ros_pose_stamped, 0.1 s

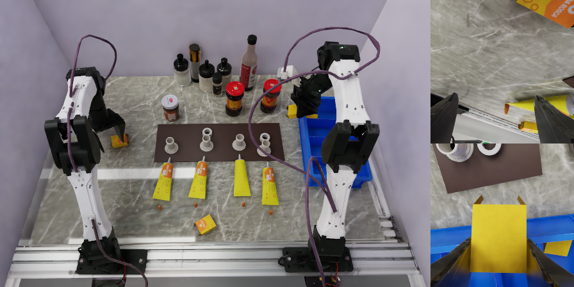R 437 -277 176, 9 51 -86, 98 -20 -2, 42. L 364 347 92, -24 1 -97, 63 -76 -16, 69. Camera -181 1 957, 53 -1 -85, -1 -100 0
right_pose: {position: {x: 0.4372, y: -0.2769, z: 0.1761}, orientation: {x: -0.748, y: -0.607, z: -0.203, w: 0.176}}
right_gripper: {position: 0.0421}
left_pose: {position: {x: 0.3635, y: 0.3468, z: 0.0918}, orientation: {x: -0.931, y: -0.344, z: 0.110, w: 0.046}}
left_gripper: {position: 0.0687}

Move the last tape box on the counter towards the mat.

right_pose: {position: {x: 0.4429, y: -0.3588, z: 0.1543}, orientation: {x: -0.770, y: -0.597, z: -0.187, w: 0.127}}
right_gripper: {position: 0.0000}
left_pose: {position: {x: 0.3558, y: 0.3447, z: 0.0998}, orientation: {x: -0.976, y: -0.162, z: 0.116, w: -0.083}}
left_gripper: {position: 0.0686}
